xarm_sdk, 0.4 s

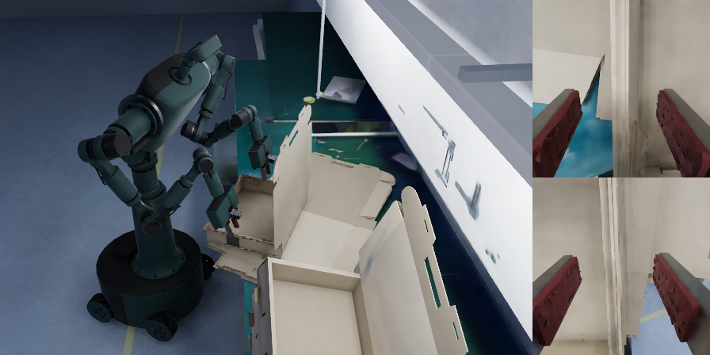R 331 -215 107, 29 6 -96, 1 -100 -6, 41. L 323 155 108, 24 -4 -97, 2 -100 5, 41. Camera 910 -1477 1277, -28 78 -56, 94 34 0
right.set_servo_cartesian([331.0, -214.6, 106.7, -176.4, -16.8, -0.3])
right.set_gripper_position(409)
left.set_servo_cartesian([323.1, 154.9, 107.7, 177.1, -13.9, 1.7])
left.set_gripper_position(407)

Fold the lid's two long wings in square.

right.set_servo_cartesian([346.2, -224.3, 115.2, -168.1, -16.3, -3.9])
right.set_gripper_position(335)
left.set_servo_cartesian([337.9, 167.8, 115.1, 169.1, -13.7, 5.3])
left.set_gripper_position(340)
